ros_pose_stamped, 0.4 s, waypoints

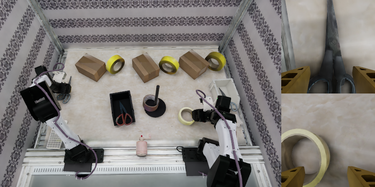R 204 -309 73, 49 21 -84, 17 -97 -15, 49. L 391 483 37, 38 -5 -92, -11 -99 1, 52. Camera -169 3 961, 49 1 -87, -1 -100 -1
right_pose: {position: {x: 0.2037, y: -0.3093, z: 0.0729}, orientation: {x: -0.958, y: -0.063, z: -0.263, w: 0.093}}
right_gripper: {position: 0.0495}
left_pose: {position: {x: 0.3911, y: 0.4831, z: 0.0370}, orientation: {x: 0.979, y: -0.053, z: 0.197, w: 0.016}}
left_gripper: {position: 0.0520}

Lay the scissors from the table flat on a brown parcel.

right_gripper: {position: 0.0503}
left_pose: {position: {x: 0.3970, y: 0.4809, z: 0.0158}, orientation: {x: 0.978, y: -0.058, z: 0.201, w: 0.015}}
left_gripper: {position: 0.0521}
